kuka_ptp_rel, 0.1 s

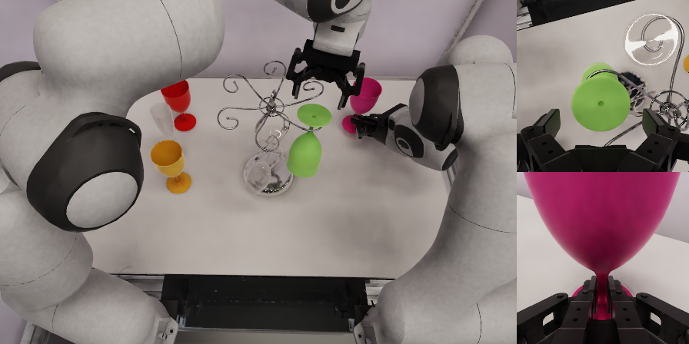R joints 3 33 -12 -127 127 125 159, 621 -285 48, 73 53 -44, 58 -82 -2, 9. L joints -20 11 -27 -91 2 91 102, 402 -100 384, -16 9 -98, 26 97 4, 85. Camera -98 9 947, 50 2 -87, 3 -100 -1

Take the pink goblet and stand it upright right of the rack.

R: PTP_REL {A1 -0.01, A2 -0.04, A3 0.02, A4 -0.05, A5 0.02, A6 0.00, A7 -0.09}
R: GRIP(0.0)
L: GRIP(85.0)
